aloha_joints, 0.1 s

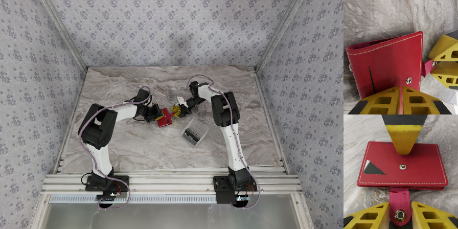R joints 19 144 107 -57 -62 -95, 383 -18 15, -31 82 -47, 93 36 1, 21. L joints -25 109 61 -12 29 -49, 357 58 30, 21 -61 -77, 22 -74 64, 0. Camera -167 -1 955, 50 0 -87, 0 -100 0
[-0.444, 1.904, 1.071, -0.209, 0.501, -0.856, 0.00, 0.324, 2.514, 1.869, -0.997, -1.077, -1.666, 0.22]

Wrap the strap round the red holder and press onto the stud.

[-0.444, 1.907, 1.069, -0.227, 0.499, -0.866, 0.00, 0.354, 2.426, 1.819, -0.934, -1.015, -1.545, 0.20]
